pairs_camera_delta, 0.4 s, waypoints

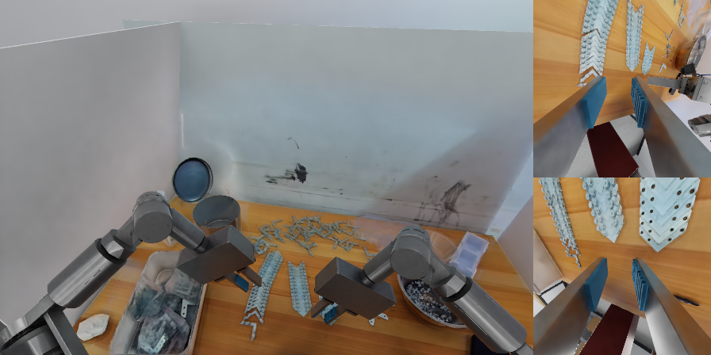R 134 332 616, -45 73 51, 88 47 10, 28. L -38 250 601, 56 66 49, 83 -46 -33, 28. Base. Camera 691, 1 -81 -59

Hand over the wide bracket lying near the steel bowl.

R: position x=+135 y=+2 z=+18 rotation rx=-2.5 ry=+25.8 rz=-12.4 grip=+1 | L: position x=+0 y=+0 z=+0 grip=-1 | base forward=+0 left=+0 turn_left=+0.0
